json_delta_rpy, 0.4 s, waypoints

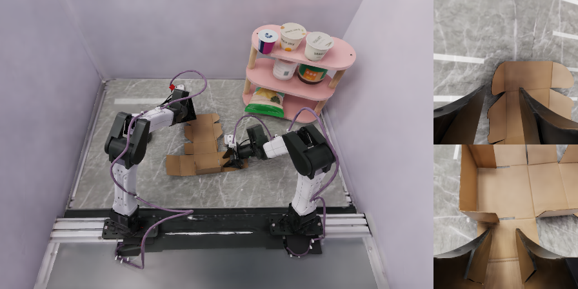R 277 -50 21, -3 90 -44, 100 4 2, 41. L 493 119 53, 69 -11 -71, 9 -97 23, 54. Camera -187 17 949, 51 -3 -86, -2 -100 3

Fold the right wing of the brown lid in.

{"right": {"position": {"x": -2.4, "y": -5.2, "z": -7.6}, "rotation": {"roll": -2.0, "pitch": 1.3, "yaw": -1.0}, "grip": 0.46}, "left": {"position": {"x": 6.8, "y": 1.2, "z": -28.4}, "rotation": {"roll": 1.2, "pitch": -0.6, "yaw": 1.0}, "grip": 0.63}}
